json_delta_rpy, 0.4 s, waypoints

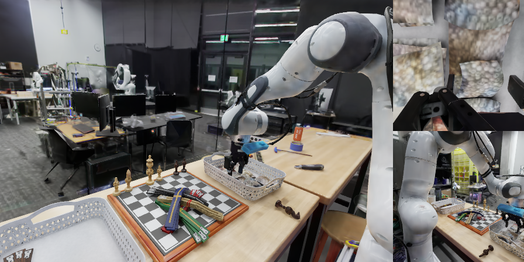R 514 -204 43, 0 0 -100, 11 99 0, 65. Camera 58 498 443, 70 -67 -24, -68 -73 6

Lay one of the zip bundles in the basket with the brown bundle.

{"arm": {"position": {"x": 4.1, "y": -4.2, "z": 4.6}, "rotation": {"roll": 0.2, "pitch": -0.1, "yaw": -0.5}, "grip": 0.82}}
